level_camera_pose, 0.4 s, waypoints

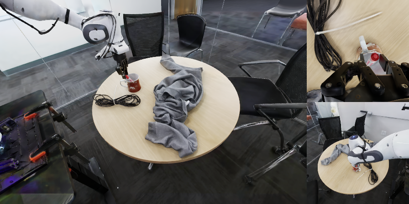R -222 480 701, 0 100 -4, 17 4 99, 40. Camera 595, -6 73 68, 100 9 0
R444620425500600496517504599040

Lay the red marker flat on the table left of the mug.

R445622427501600499517501598040
